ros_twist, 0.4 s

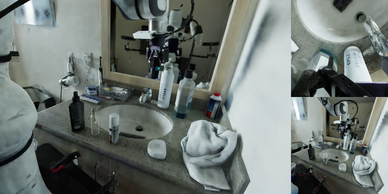R 614 -28 253, 6 -6 -100, 39 92 -3, 80. Camera -43 -355 389, 81 46 -38, 53 -85 10

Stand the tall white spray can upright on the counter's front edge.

twist: {linear: {x: 0.130, y: -0.042, z: 0.072}, angular: {x: 0.00, y: -0.01, z: 0.00}}
gripper: {position: 0.080}
